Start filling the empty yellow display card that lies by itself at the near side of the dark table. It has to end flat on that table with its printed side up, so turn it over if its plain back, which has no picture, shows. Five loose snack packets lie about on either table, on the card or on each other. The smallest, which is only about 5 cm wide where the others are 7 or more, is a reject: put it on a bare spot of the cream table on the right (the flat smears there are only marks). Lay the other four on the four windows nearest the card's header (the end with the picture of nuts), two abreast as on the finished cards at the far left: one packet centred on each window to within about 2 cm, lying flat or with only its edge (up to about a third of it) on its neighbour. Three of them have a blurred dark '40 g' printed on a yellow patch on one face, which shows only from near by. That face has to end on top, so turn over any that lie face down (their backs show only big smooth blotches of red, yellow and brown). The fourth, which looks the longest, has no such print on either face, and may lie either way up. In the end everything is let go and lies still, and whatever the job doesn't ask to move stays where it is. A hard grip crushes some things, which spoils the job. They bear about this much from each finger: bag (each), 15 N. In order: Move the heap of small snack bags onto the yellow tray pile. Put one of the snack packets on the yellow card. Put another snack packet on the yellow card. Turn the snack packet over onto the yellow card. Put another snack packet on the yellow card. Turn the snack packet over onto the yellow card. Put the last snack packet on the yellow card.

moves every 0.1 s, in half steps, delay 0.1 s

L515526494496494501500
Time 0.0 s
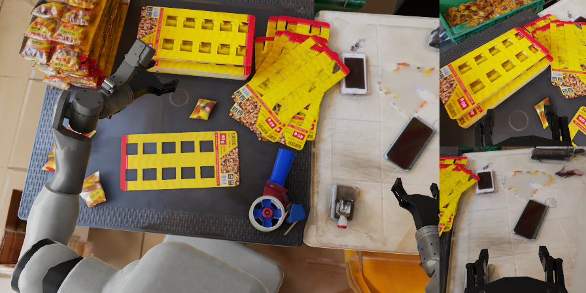C575 R615732293514557581599498484072e560724181 L467737364552558562577499436072e410723251

L530550488495490504500
L542554481493492503500
L541554484493492503500
L542558486493490505500
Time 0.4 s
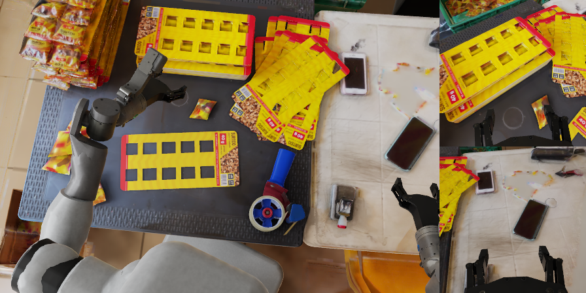C575 R615732293514557581599498484072e560724181 L472746362546562564581499442072e416726249

L539556485493490503500
L541554484493490503500
L537556485495490504500
L539552485494492502500
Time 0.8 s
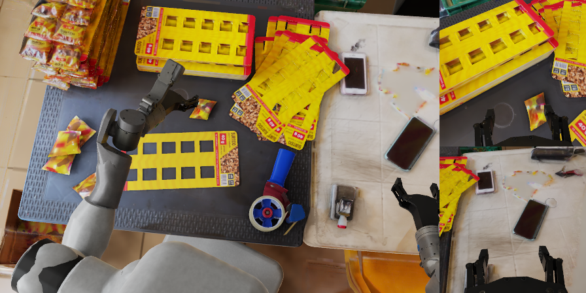C575 R615732293514557581599498484072e560724181 L479757360538566565586500449072e426729245

L523532489494496502500
L520524492496496501500
L519524495498494501500
L524526491496496500500e506500500
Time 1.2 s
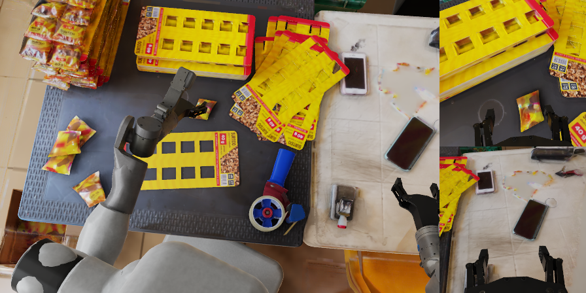C575 R615732293514557581599498484072e560724181 L483764357534568564588500453072e432730243

L517520495e496500506
L512514497499498503500
L511512496
L513512495498498501500
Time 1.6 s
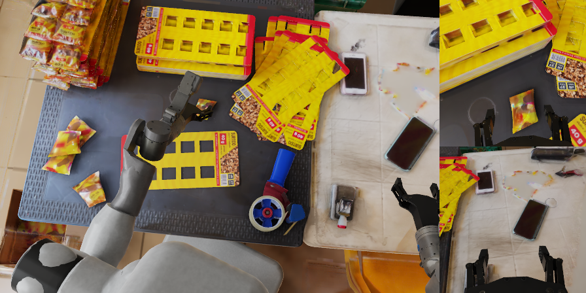C575 R615732293514557581599498484072e560724181 L486768356532570564589500455072e433730243

L509512496e494500507
L512510497498498501500e490500508
L506510500
L506504500
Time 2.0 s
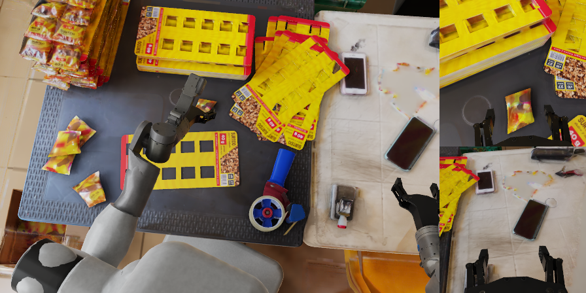C575 R615732293514557581599498484072e560724181 L488771356531571564590500457072e433730243

hold
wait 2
L510518509500500500495
L515532518500500500495
L512530515500502500492
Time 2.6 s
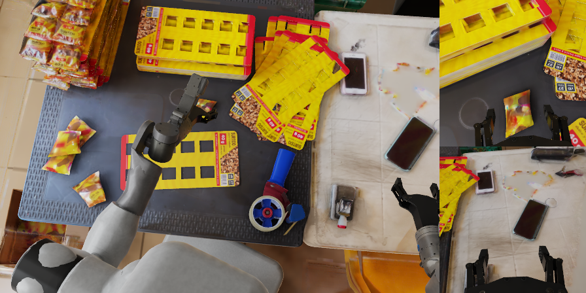C575 R615732293514557581599498484072e560724181 L490773357531571564590500457070e434730244

L505526507501502502492e488498513
L501526502501500502493e483498511
L498524501
L500516500
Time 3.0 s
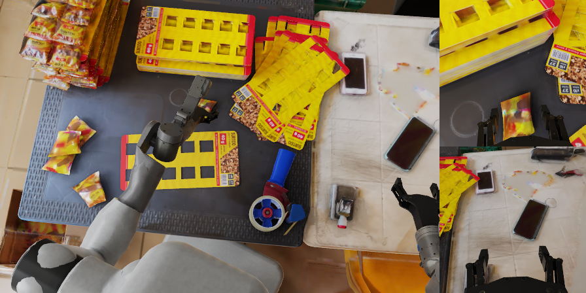C575 R615732293514557581599498484072e560724181 L491778358531570564590500457061e433730247

L500512500
L500512500
L500514500
L500516500e486498508
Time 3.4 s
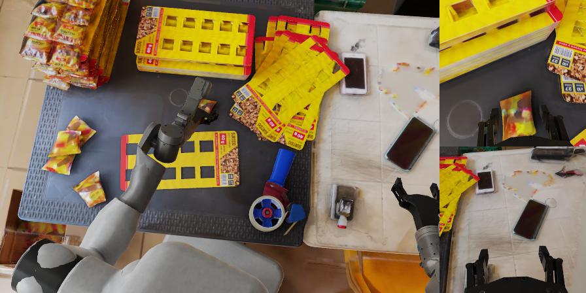C575 R615732293514557581599498484072e560724181 L491781358530571564590500457060e432730247

L500514500e485498510
L498508501501500502495
L500502500500500500495
L500500500500500500492
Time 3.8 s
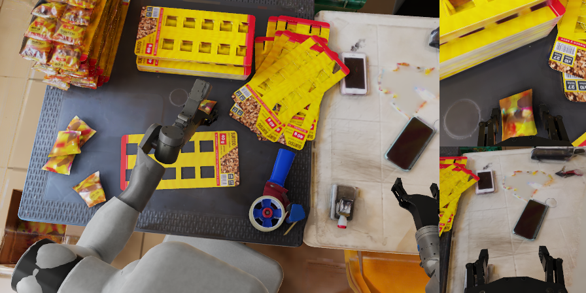C575 R615732293514557581599498484072e560724181 L491783358530571564590501457058e431730248

L500500500500500500492
L500500500500500500492
L500500500500500500492
L500500500500500500492
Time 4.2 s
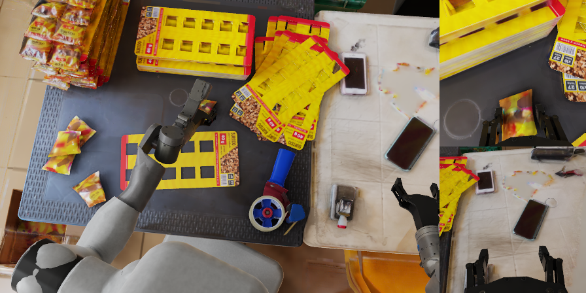C575 R615732293514557581599498484072e560724181 L491783358530571564590500457047e431730248

L500500500500500500492
L500500500500500500492
L500500500500500500492
L500500500500500500495
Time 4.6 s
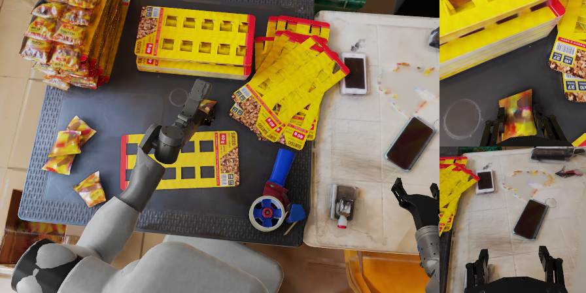C575 R615732293514557581599498484072e560724181 L491783358530571564590500457042e431730248

L500500500500500500495
L500500500500500500506
hold
hold
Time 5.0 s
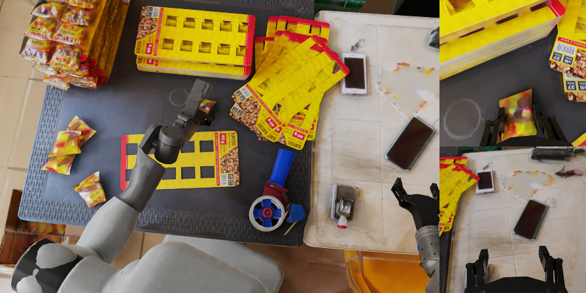C575 R615732293514557581599498484072e560724181 L491783358530571564590500457042e431730248

hold
L500454500
L500410500
L508390503
L515398500
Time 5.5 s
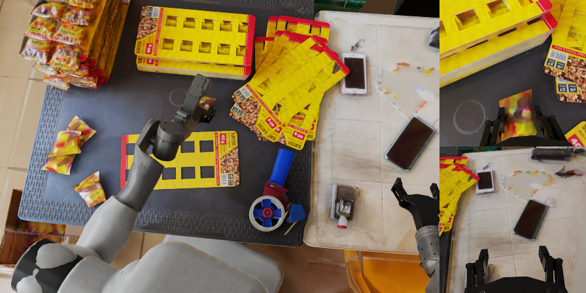C575 R615732293514557581599498484072e560724181 L491773357530572563590501456042e431730248

L537424490501508497500
L555448483501516497500e493498526
L545472484502514499500e486496525
L544486485503514501500
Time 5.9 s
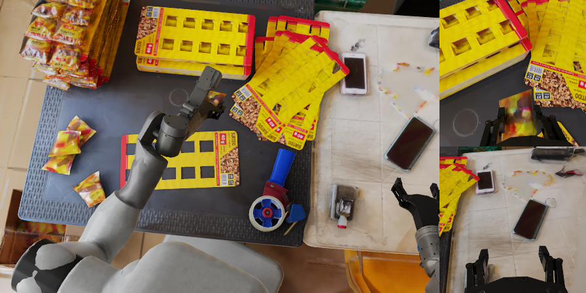C575 R615732293514557581599498484072e560724181 L498760355535571561587500451042e433730251

L558496477500516500500
L571498472500518500500
L569500473500518500500
L570500470500520500500
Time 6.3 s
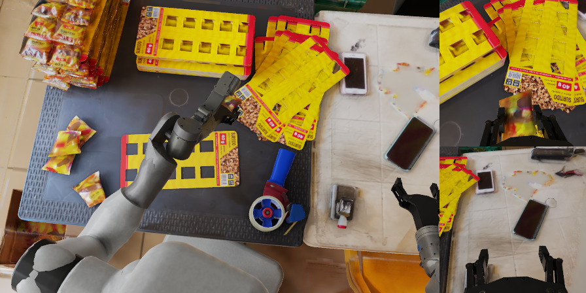C575 R615732293514557581599498484072e560724181 L510758351541571558581500442042e433729255

L569500473500518500500
L542498486500510500500
L544498485500510500500e499494526
L558500477500516500500e501492534
